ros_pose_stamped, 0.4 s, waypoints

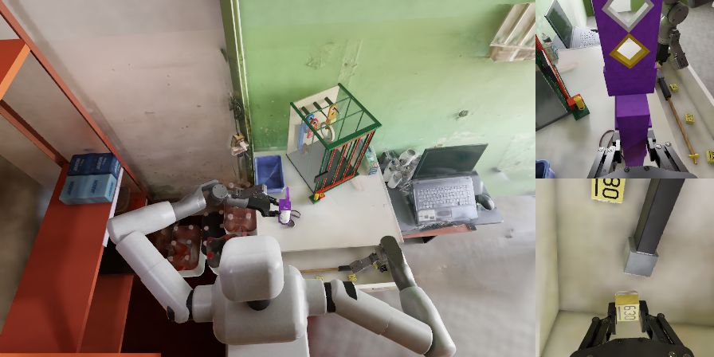R 187 -522 -68, 5 -17 -98, 96 29 0, 25. L 361 -79 200, -6 -91 -42, -100 7 -1, 30. Camera -133 -25 1241, 52 -1 -85, -5 -100 -1
right_pose: {position: {x: 0.1868, y: -0.5215, z: -0.0680}, orientation: {x: 0.593, y: 0.800, z: -0.054, w: 0.068}}
right_gripper: {position: 0.0253}
left_pose: {position: {x: 0.3609, y: -0.0792, z: 0.2002}, orientation: {x: 0.574, y: -0.617, z: 0.370, w: 0.392}}
left_gripper: {position: 0.0298}

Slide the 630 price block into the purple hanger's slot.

right_pose: {position: {x: 0.2114, y: -0.4757, z: 0.0553}, orientation: {x: 0.620, y: 0.769, z: 0.120, w: 0.099}}
right_gripper: {position: 0.0000}
left_pose: {position: {x: 0.3609, y: -0.0792, z: 0.2004}, orientation: {x: 0.573, y: -0.617, z: 0.370, w: 0.393}}
left_gripper: {position: 0.0000}
